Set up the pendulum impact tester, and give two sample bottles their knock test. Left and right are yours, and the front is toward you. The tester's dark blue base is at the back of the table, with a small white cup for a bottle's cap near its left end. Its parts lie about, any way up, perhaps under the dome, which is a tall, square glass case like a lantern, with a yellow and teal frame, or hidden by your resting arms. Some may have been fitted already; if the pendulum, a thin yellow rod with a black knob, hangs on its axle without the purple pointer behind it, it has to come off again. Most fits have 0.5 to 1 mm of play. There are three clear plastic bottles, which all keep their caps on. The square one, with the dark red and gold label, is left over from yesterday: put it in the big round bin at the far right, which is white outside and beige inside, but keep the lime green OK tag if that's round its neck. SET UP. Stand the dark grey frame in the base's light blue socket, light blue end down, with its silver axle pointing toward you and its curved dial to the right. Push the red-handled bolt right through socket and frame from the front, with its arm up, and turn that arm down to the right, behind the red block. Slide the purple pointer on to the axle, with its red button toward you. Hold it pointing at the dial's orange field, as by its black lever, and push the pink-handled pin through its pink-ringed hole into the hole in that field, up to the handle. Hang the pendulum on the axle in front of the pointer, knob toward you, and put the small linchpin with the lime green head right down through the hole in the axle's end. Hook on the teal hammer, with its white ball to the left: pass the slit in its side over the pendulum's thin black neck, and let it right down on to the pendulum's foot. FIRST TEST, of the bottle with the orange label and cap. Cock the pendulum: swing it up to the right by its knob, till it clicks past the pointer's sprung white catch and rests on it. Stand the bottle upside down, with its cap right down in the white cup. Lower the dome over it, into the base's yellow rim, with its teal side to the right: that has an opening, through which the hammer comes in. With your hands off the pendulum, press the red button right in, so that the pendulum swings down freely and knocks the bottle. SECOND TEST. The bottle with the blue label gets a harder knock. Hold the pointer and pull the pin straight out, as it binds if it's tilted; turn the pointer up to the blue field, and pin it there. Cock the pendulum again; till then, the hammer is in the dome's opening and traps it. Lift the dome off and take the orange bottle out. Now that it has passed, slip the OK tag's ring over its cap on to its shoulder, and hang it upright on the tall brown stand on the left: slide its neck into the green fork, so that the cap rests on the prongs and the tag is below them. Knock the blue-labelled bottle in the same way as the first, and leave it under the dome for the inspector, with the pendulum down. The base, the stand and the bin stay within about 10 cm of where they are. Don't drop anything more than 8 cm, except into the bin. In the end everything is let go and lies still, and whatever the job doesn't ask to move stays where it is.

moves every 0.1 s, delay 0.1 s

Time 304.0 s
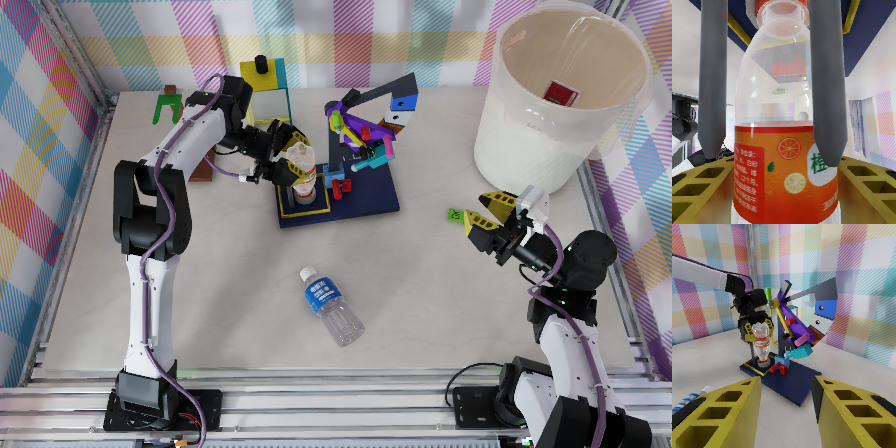C559 R552676363426495567567502574037 L487703405587549493507502600053

L500508500
L500507500
L500506500
L500505500
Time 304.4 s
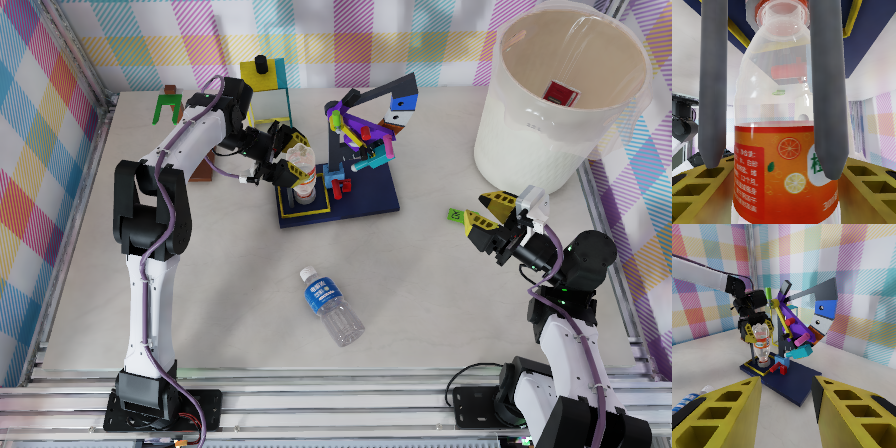C559 R552676363426495567567502574037 L487704405587549493508502600053

L500505500
L500505500
L500505500
L500505500
L500505500
L500505500
L500505500
L500505500
L500505500
L500504500499499501540
L500504500499499501540
L501502500499500500523
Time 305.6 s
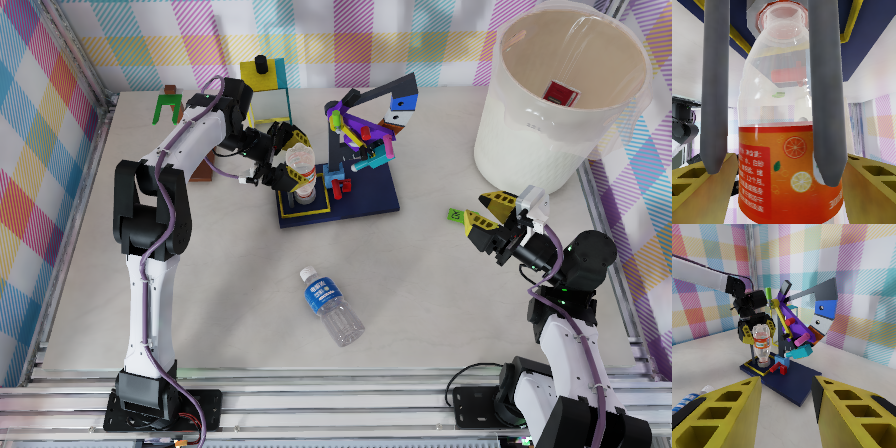C559 R552676363426495567567502574037 L486706405585551493507502600091

L502497500
L502496500
L502496501
L502496501
L502496501
L502496501
L502496501
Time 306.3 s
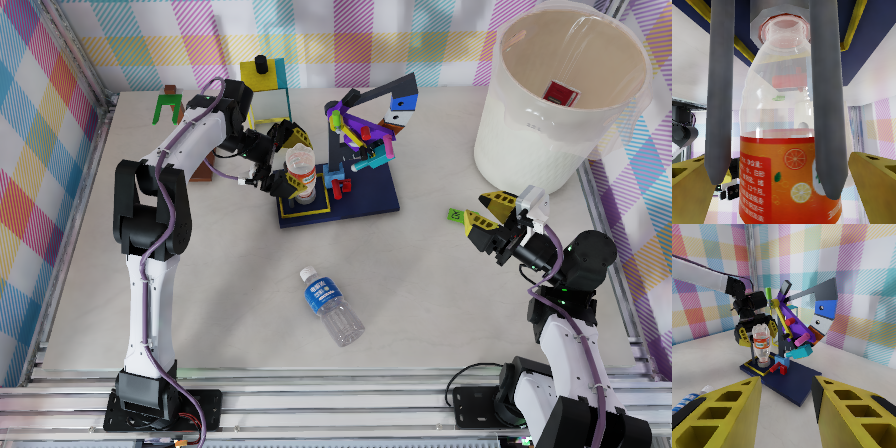C559 R552676363426495567567502574037 L486706405585552493507502600092

L502497500
L501498500
hold
hold
